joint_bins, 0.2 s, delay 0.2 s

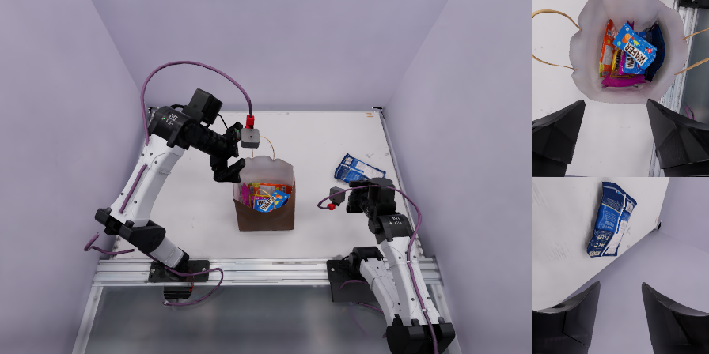R joints 3 34 34 -41 3 -88, 233 -336 181, 75 -1 -66, 66 1 75, 55. L joints -30 91 116 -88 32 46, 230 90 337, 6 -66 -75, -100 -9 0, 83. Camera -163 14 969, 49 -1 -87, -1 -100 1

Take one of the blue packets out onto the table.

128 129 131 126 128 128 159 127 130 131 126 128 130 242
